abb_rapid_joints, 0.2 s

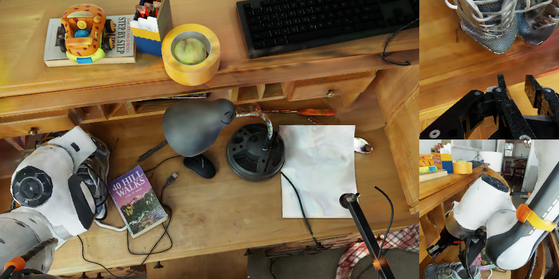R joints 47 30 -21 -129 10 192 32, 612 263 178, 56 11 -82, 10 97 20, 30. Camera 244 -69 1115, 36 -1 -93, -4 -100 0
MoveAbsJ [47.4,30.4,-20.7,-128.9,9.8,191.9,31.5], vmax, fine, tool0;
g_MoveTo 30.3;

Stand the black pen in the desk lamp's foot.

MoveAbsJ [53.3,29.5,-27.6,-131.5,16.6,184.2,37.5], vmax, fine, tool0;
g_MoveTo 34.2;
